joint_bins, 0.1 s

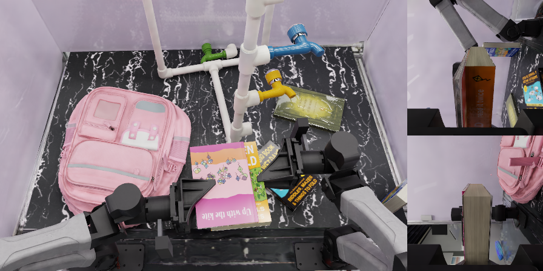R joints 13 54 20 33 -78 90, 123 -97 235, -2 100 0, -1 0 -100, 25. L joints -65 37 16 21 20 90, 115 21 237, 8 -100 0, -1 0 -100, 31. Camera -175 17 953, 51 2 -86, 0 -100 -3

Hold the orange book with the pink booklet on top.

128 128 128 128 128 128 0 128 128 129 127 128 128 0
